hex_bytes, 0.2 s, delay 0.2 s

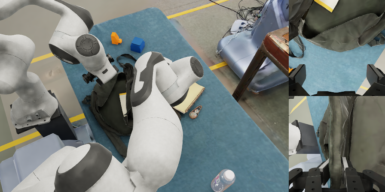R -32 827 560, -59 77 25, 81 58 11, 14. L -190 826 654, -6 91 41, -73 24 -64, 85. Camera 1048, 0 84 54, 100 0 0

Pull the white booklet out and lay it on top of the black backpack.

800800800800800800FF68D18DD7E2912855782004
